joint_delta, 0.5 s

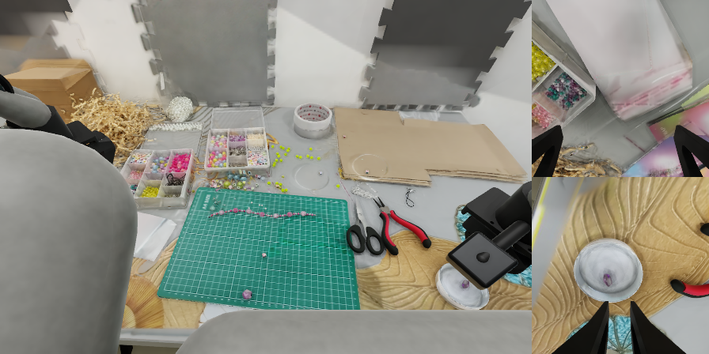R joints -98 111 -104 -146 -16 -3 -73, 236 -236 61, 0 0 -100, 87 49 0, 17. L joints -33 115 -29 -124 -2 -35 -65, 366 372 74, -1 0 -100, -76 65 1, 89. Torso joints 400. Base. Camera 66 61 404, 70 0 -72, 0 -100 1

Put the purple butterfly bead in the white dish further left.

R500233553522593606524501
